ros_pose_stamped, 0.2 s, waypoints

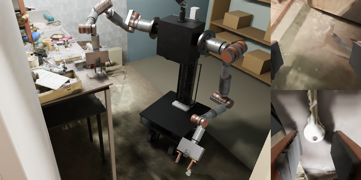R 679 -236 22, -2 -4 -100, 84 -54 0, 30. L 657 459 -386, 73 1 -68, 1 -100 0, 72. Base. Head -40 35. Camera 1557 871 788, -62 -55 -56, -66 75 0
right_pose: {position: {x: 0.6791, y: -0.2364, z: 0.0215}, orientation: {x: 0.877, y: 0.480, z: -0.019, w: 0.010}}
right_gripper: {position: 0.0304}
left_pose: {position: {x: 0.6570, y: 0.4594, z: -0.3856}, orientation: {x: -0.916, y: -0.006, z: -0.401, w: 0.002}}
left_gripper: {position: 0.0718}
base: {forward: 0.0000, left: 0.0000, turn_left: 0.000}
head: {pan: -0.700, tilt: 0.619}

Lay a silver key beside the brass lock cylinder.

right_pose: {position: {x: 0.6797, y: -0.2370, z: 0.0215}, orientation: {x: 0.878, y: 0.478, z: -0.019, w: 0.010}}
right_gripper: {position: 0.0371}
left_pose: {position: {x: 0.6568, y: 0.4597, z: -0.3859}, orientation: {x: -0.916, y: -0.006, z: -0.401, w: 0.002}}
head: {pan: -0.699, tilt: 0.617}
